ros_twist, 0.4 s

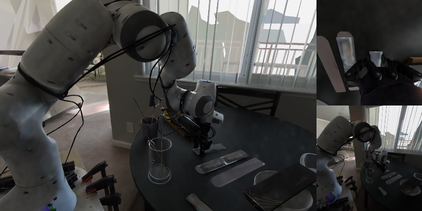R 630 -5 14, 0 0 -100, 18 98 0, 45. Camera 52 -504 562, 51 76 -39, 83 -56 1

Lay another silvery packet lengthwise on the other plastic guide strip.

twist: {linear: {x: -0.045, y: -0.127, z: 0.069}, angular: {x: 0.00, y: 0.00, z: 0.05}}
gripper: {position: 0.005}
